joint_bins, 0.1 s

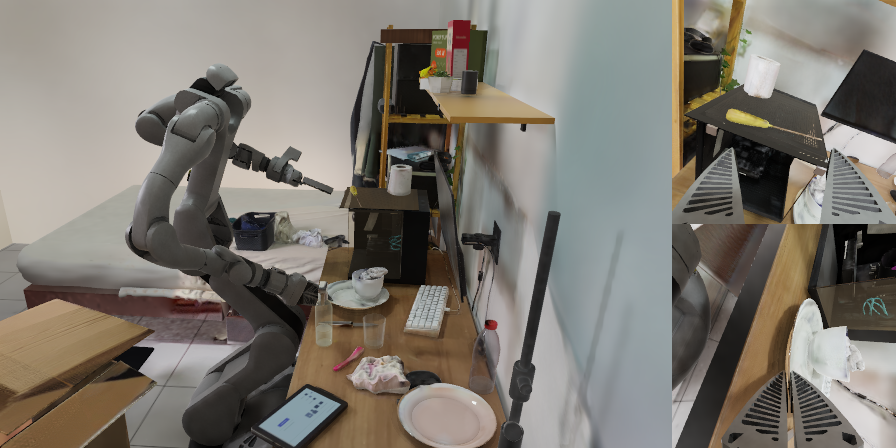R joints -93 -48 -56 -115 -67 -34 -3, 327 -29 35, 77 42 -49, 43 23 87, 5. L joints 158 -18 -7 -165 -19 13 -16, 300 261 327, 93 1 -37, 14 -93 33, 119. Camera 522 -1544 862, -10 93 -34, 99 11 0

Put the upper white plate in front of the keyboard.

127 128 129 128 127 129 130 0 128 128 128 128 128 128 128 253
